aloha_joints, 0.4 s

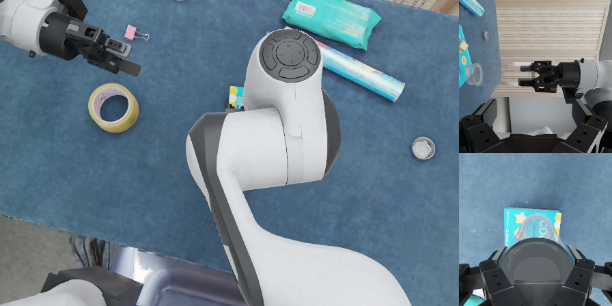R joints -5 1 34 -125 1 127 142, 466 17 243, 0 3 -100, -38 93 3, 65. L joints 35 23 -4 -118 -64 71 10, 480 268 279, 1 -100 0, 0 0 100, 85. Camera 243 -6 1086, 18 7 -98, 36 -93 0
[0.615, 0.398, -0.063, -2.059, -1.115, 1.245, 0.171, 1.00, -0.084, 0.012, 0.591, -2.184, 0.023, 2.209, 2.473, 0.76]

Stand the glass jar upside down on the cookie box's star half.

[0.615, 0.398, -0.063, -2.059, -1.115, 1.245, 0.171, 1.00, -0.081, 0.062, 0.590, -2.133, -0.044, 2.178, 2.504, 0.29]
